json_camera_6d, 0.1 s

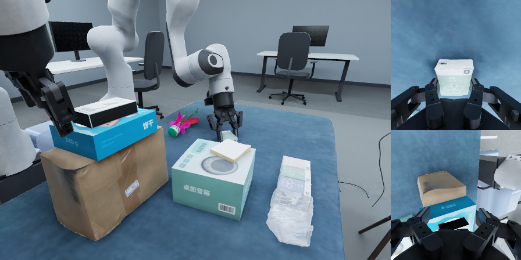R -239 -24 365, -16 66 73, -78 -54 32, 85. L 119 23 819, 13 99 -2, 95 -12 28, 49. Camera 373, 1 -91 -41
{"right": {"position": [-0.239, -0.024, 0.365], "rotation": [-0.609, 0.519, -0.600, -0.777, -0.543, 0.319], "gripper": 0.085}, "left": {"position": [0.119, 0.023, 0.819], "rotation": [-0.277, 0.060, 0.959, 0.952, -0.119, 0.282], "gripper": 0.049}}

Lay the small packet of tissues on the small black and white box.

{"right": {"position": [-0.239, -0.024, 0.364], "rotation": [-0.608, 0.519, -0.601, -0.777, -0.543, 0.319], "gripper": 0.085}, "left": {"position": [0.119, -0.016, 0.803], "rotation": [-0.244, 0.049, 0.968, 0.963, -0.108, 0.248], "gripper": 0.009}}
